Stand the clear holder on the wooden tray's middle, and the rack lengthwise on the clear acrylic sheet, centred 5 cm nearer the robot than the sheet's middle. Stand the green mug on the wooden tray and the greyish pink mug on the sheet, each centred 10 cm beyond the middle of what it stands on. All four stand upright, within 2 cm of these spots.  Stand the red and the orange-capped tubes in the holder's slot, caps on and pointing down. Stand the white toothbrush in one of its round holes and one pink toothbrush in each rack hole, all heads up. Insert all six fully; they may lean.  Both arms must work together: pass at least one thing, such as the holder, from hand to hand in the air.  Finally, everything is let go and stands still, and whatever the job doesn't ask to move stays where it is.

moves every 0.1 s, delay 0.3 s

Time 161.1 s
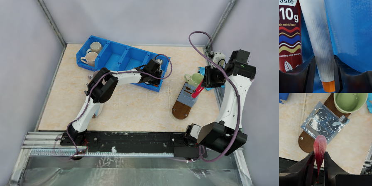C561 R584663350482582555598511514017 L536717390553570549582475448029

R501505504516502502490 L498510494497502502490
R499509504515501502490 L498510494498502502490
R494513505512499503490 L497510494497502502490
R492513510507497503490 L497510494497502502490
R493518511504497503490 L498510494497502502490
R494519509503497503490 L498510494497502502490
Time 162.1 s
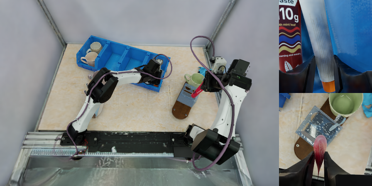C561 R586668350485575564599510512017 L536717390553570549582475448029

R491510503502498503490 L498510494497502502490
R492506503502498503490 L498510494497502502490
R492506503502498503490 L498510494498502502490
R491506502501498503490 L498509494498502502490
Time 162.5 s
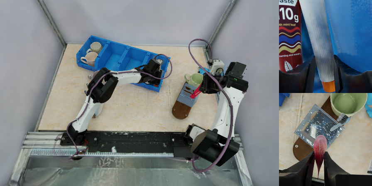C561 R585671350484575564599510513017 L536717390553570549582475448029

R491506502501498503490 L497510494497502502490
R492505502501499503490 L497510494497502502490
R495502502 L498510494498502502490
R498501502 L498510494498502502490
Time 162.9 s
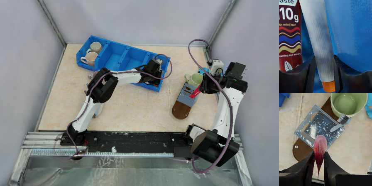C561 R584672350484574565599510514017 L536717390553570549582475448029

L497510494497502502490
L498510494498502502490
L497510494497502502490
L498510494498502502490
